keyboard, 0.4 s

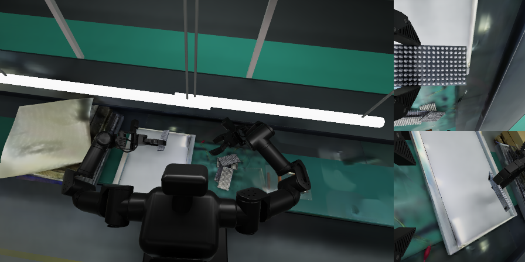R 110 1103 548, -70 72 -4, 29 33 90, 95. L -183 1137 589, 74 64 18, 67 -69 -28, 68. Camera 1260, 2 86 51, 100 -2 0

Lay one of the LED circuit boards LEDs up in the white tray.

R> d11 f9 s2 i3 q6 l6 x1 L> a20 f10 w8 q2 j8 x11
